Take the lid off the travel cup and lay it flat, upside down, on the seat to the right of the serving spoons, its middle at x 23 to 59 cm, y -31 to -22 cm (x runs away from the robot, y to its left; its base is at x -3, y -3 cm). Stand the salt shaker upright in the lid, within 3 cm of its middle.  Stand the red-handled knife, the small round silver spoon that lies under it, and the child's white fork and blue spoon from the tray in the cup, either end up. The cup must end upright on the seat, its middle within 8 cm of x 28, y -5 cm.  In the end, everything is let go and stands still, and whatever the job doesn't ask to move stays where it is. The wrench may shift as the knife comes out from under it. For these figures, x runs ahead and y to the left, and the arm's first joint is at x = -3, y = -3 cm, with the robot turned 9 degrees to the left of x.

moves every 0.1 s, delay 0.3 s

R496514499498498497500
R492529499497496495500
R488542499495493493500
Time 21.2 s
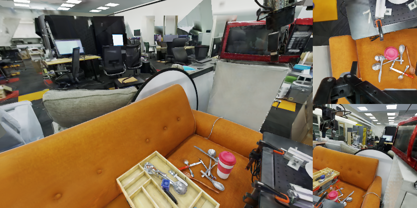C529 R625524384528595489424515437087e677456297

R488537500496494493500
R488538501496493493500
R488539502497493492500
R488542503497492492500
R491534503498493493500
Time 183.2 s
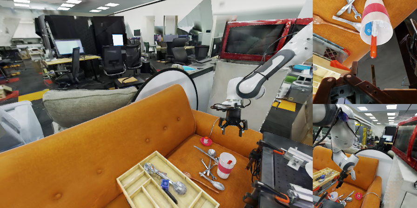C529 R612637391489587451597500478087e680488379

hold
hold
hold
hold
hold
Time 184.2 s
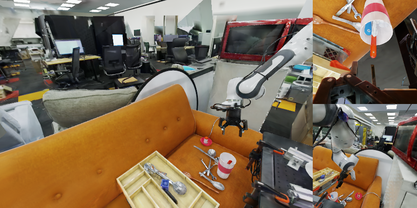C529 R612637391489587451597500478087e680488379

done
